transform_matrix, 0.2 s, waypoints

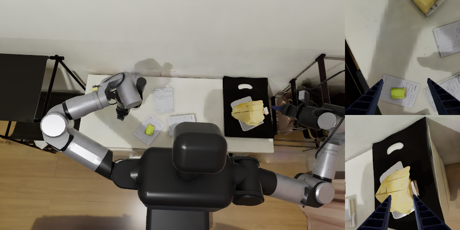R 341 -451 133, 54 41 -73, -8 -85 -53, 38. L 303 273 156, 8 24 -97, 95 -31 0, 79. Camera -40 56 1189, 30 0 -96, 3 -100 1
right matrix: 0.838 -0.076 0.541 0.341 -0.342 -0.845 0.410 -0.451 0.426 -0.529 -0.734 0.133; gripper: 0.038
left matrix: 0.301 0.950 0.082 0.303 0.919 -0.312 0.242 0.273 0.255 0.003 -0.967 0.156; gripper: 0.079

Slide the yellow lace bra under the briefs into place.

right matrix: 0.837 -0.075 0.542 0.341 -0.342 -0.845 0.410 -0.451 0.427 -0.529 -0.734 0.133
left matrix: 0.298 0.951 0.083 0.306 0.920 -0.309 0.242 0.279 0.256 0.004 -0.967 0.160; gripper: 0.080
